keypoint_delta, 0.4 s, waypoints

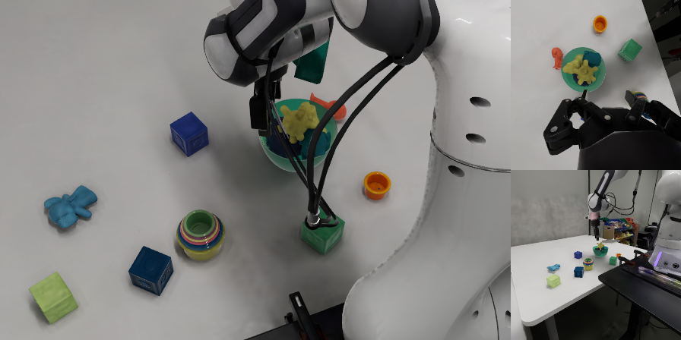R 26 953 780, 8 99 -6, -21 -4 -98, 88. Camera 1135, 0 82 57, 100 0 0

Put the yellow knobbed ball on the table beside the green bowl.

R533530547486502495521498500
